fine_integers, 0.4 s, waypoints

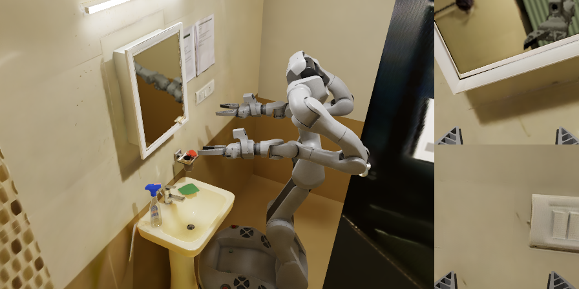R 383 -319 416, 98 -15 -16, -14 -99 3, 79. L 402 144 456, 99 -4 -15, -10 -92 -37, 82. Camera 142 1563 1474, 11 -82 -56, -99 -14 0
38269,-31887,41552,23042,-1395,19576,7888,40207,14447,45584,-21810,4762,-18826,8196

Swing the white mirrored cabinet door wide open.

39877,-34344,41262,21584,-1876,20397,6162,42161,9923,46283,-19023,7943,-18195,6540
